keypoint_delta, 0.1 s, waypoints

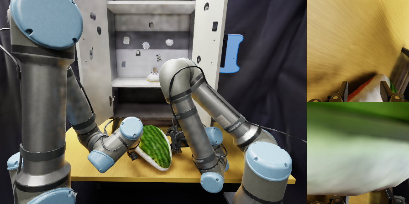R 70 464 844, -61 43 67, -14 -89 44, 50. L -120 447 727, -19 68 71, -43 -70 57, 50. Camera 532, 0 28 96, 100 -1 0

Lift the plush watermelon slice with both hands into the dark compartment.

R484500491501504496499496500 L517510520500503498496497502
